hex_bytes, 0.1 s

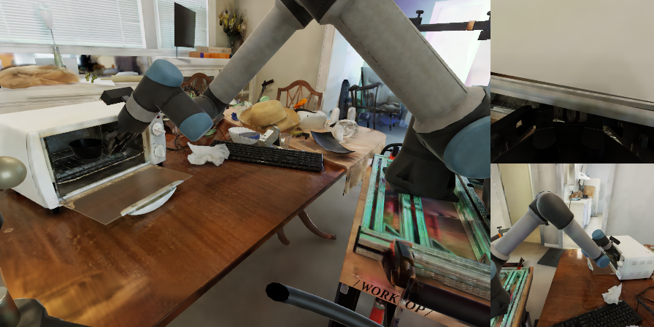R -364 265 663, -64 74 19, 29 0 96, 38. Camera 374, 2 41 91, 100 -4 0

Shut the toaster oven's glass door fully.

7F97FF79A8008008008D4
